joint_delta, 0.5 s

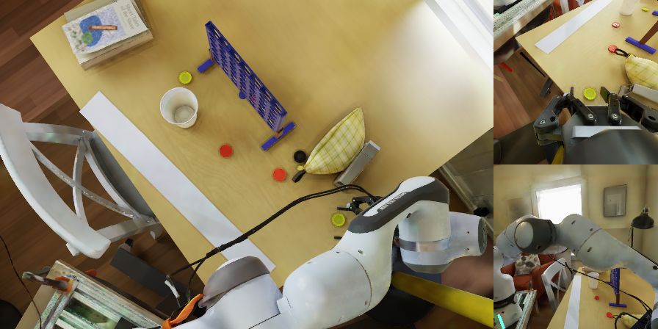R joints -27 60 -14 -71 30 88 19, 510 -267 25, -27 63 -73, 92 38 -1, 66. Camera 400 -70 1266, 10 6 -99, 49 -87 0

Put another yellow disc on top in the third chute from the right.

R484536511544518484513499
